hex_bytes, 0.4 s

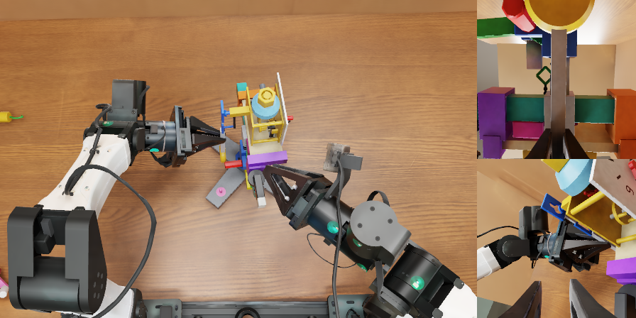R 58 607 195, -72 19 67, 51 80 32, 21. L -36 727 305, 95 30 10, -10 -1 99, 9. Camera 913, 0 94 34, 100 0 0

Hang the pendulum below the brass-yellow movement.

70F8307F480287C802C7C800800800800800800FFF
